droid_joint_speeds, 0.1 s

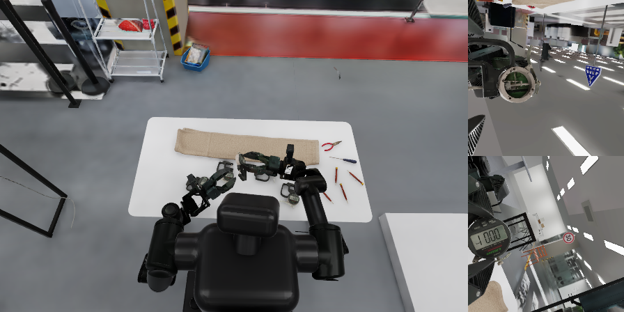R joints -14 -19 12 -94 -32 25 65, 455 2 224, 16 98 6, 93 -13 -34, 55. L joints 7 14 0 -95 105 56 -18, 409 27 199, 56 -79 25, -3 28 96, 96. Camera -153 37 1304, 50 0 -86, 2 -100 1

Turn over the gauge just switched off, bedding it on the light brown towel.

[0.02, -0.03, 0.10, 0.16, -0.44, -0.24, -0.16, 0.85, 0.04, -0.05, -0.01, -0.01, 0.06, -0.01, 0.07, 0.00]
